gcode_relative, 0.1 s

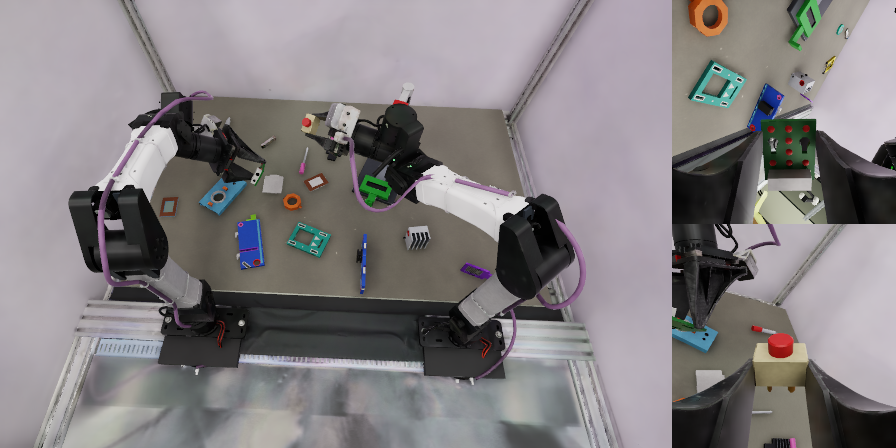R 346 59 325, 33 94 6, 77 -30 56, 38. L 322 201 207, 33 -69 -64, 43 -50 76, 44. Camera -192 -1 869, 49 1 -87, 4 -100 2

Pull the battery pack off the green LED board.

T1 G91 G1 X6.8 Y-8.5 Z-9.1 A-1.3 B1.6 C-1.6 S23.9
T2 G91 G1 X-3.9 Y-4.4 Z-6.4 A1.8 B-1.3 C-1.6 S30.4
